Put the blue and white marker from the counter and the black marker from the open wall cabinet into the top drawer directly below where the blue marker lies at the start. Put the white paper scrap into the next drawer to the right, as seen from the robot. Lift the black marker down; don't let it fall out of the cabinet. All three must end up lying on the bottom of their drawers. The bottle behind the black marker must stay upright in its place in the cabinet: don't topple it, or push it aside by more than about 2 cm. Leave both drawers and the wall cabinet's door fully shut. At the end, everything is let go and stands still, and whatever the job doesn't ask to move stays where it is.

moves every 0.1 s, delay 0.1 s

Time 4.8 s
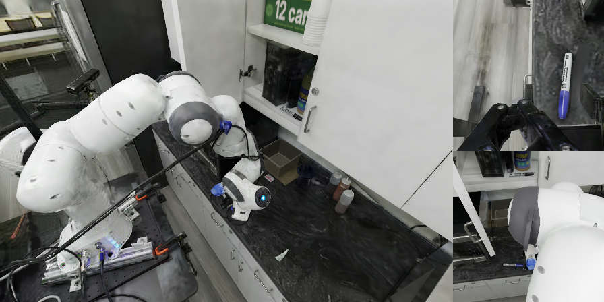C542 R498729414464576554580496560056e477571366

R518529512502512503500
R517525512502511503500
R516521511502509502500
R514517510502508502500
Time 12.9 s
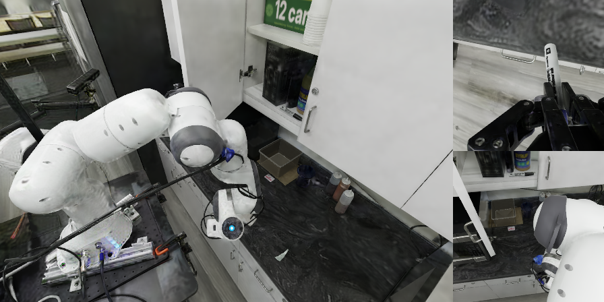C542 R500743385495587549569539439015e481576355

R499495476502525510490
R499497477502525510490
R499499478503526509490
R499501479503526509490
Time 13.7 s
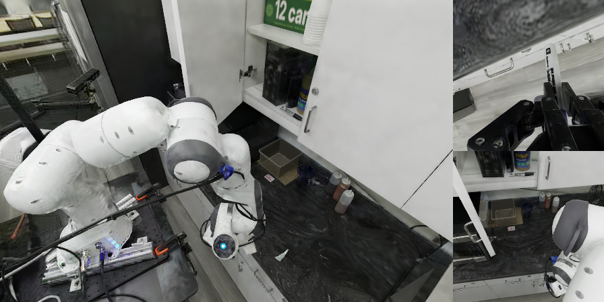C542 R502746369503588547520546413015e483578346

R512514484505526507490
R514517485505526507490
R516519486506527506490
R517521486506527506490
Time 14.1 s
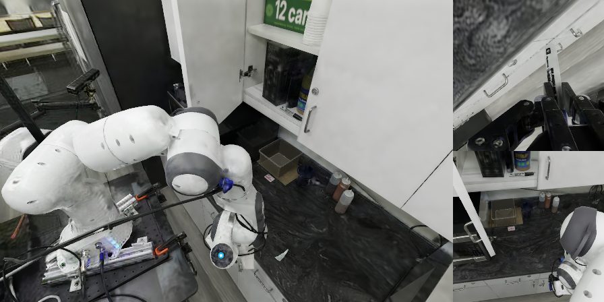C542 R505752363508588547489547413015e484583341

R519524487506527505490
R521526488507527505490
R523528490507527504490
R525530491507527504490
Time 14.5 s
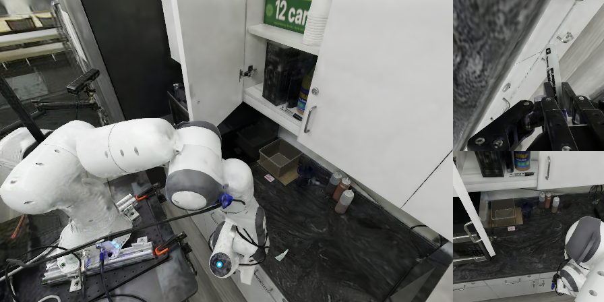C542 R509758358514588546466547419015e484590338

R525529493507526503490
R523526495507523503490
R521522497506520502490
R516514499505514500490
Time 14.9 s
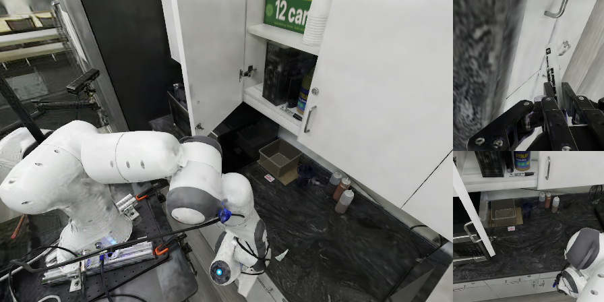C542 R514767355520587545445548432015e484599335

R514510499504511500490
R513508499504510500490
R513506499504510500490
R512506499503509500490
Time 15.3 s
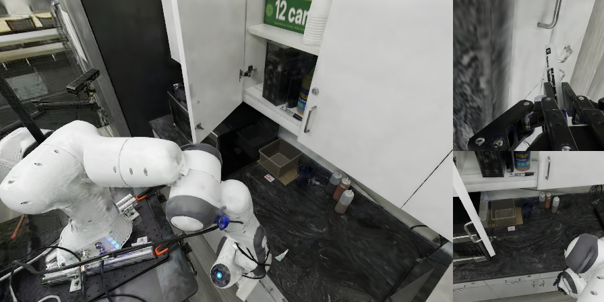C542 R518771354523587544436548440015e483604334

R511506498503509500490
R510506498503509500490
R510506498503509500490e498509494
R509504499503507499490e498506495
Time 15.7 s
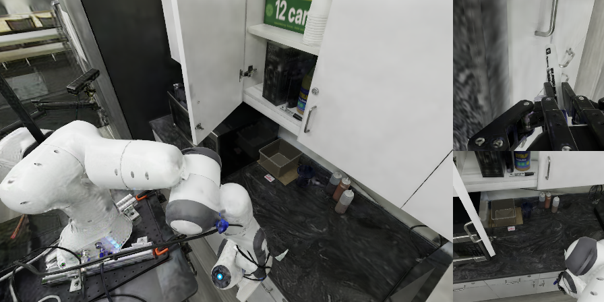C542 R519774353525586543431548446015e482607334

R507501500502504499490
R505499500502502499490
R505498500
R504497500
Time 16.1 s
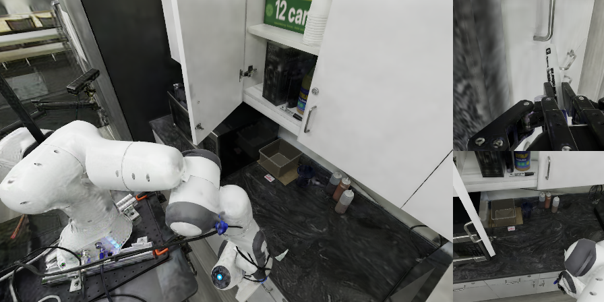C542 R520775353526586543429548448015e482608334

R504498500
R503498501
R502498501
R501498501
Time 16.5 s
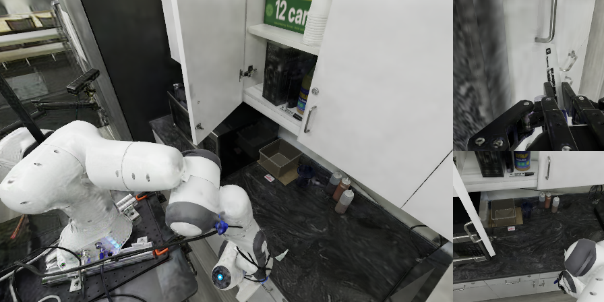C542 R521774353527586543429548448015e482608334

R501498501
hold
hold
R499499502
R499499502
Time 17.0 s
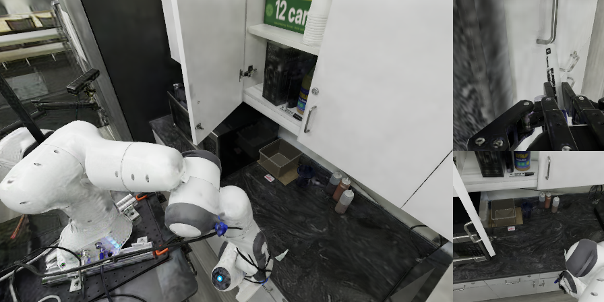C542 R522774353528586544429549449015e482608333

R498499502
R498499502
R498499501
R498499500
R498500500
hold
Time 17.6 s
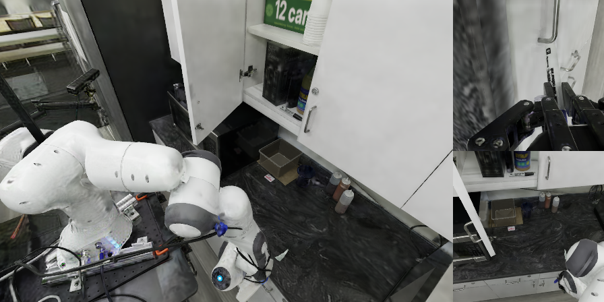C542 R522774353528585544429549449015e482608333

hold
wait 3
R508503496
R516507492
R523512490
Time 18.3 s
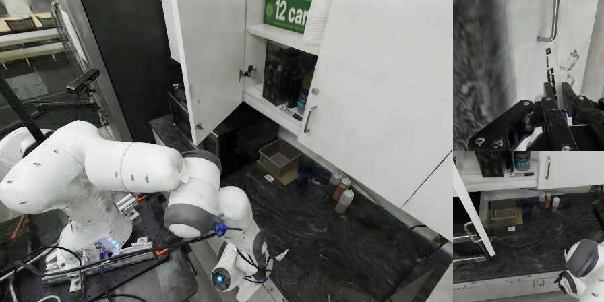C542 R521774353527585545430549448015e482608333

R528517488
R523521492
R518524495
R514525499
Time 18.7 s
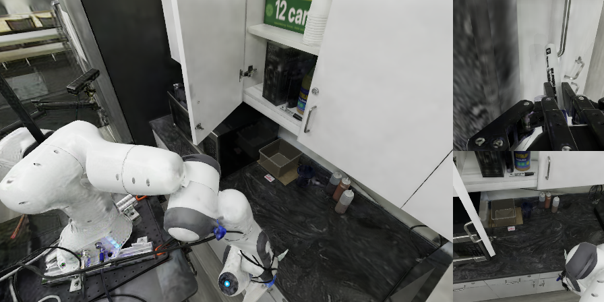C542 R528776351528585546430550449015e481612333

R512525501
R507523500
R502521497
R493517490
